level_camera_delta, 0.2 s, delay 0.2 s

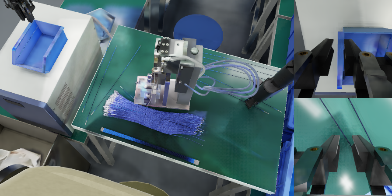R 398 911 401, -1 100 9, 89 -4 45, 18. L -431 739 664, 0 100 0, 95 0 -31, 16. Camera 938, 0 91 42, 100 0 0

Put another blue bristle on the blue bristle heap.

R499499505495461496499 L499503500500500500502
